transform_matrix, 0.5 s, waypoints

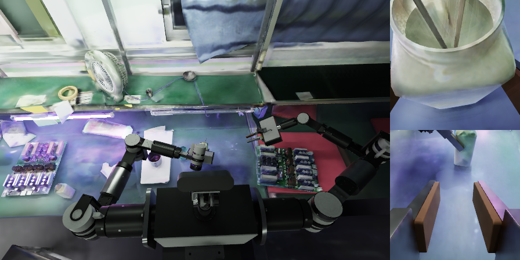R 436 -280 208, -3 82 -58, 100 3 0, 24. L 445 -31 86, 69 -18 -71, -25 -97 1, 56. Camera -179 34 1245, 55 -1 -83, -4 -100 -1
right matrix: -0.018 1.000 -0.026 0.436 0.576 0.031 0.817 -0.280 0.817 0.000 -0.576 0.208; gripper: 0.024
left matrix: 0.685 -0.246 0.685 0.445 -0.170 -0.969 -0.178 -0.031 0.708 0.005 -0.706 0.086; gripper: 0.056

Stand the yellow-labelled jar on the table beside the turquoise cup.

right matrix: -0.016 0.999 -0.028 0.436 0.575 0.032 0.817 -0.281 0.818 -0.003 -0.576 0.208
left matrix: 0.688 -0.240 0.685 0.444 -0.172 -0.971 -0.168 -0.031 0.705 -0.002 -0.709 0.077; gripper: 0.045
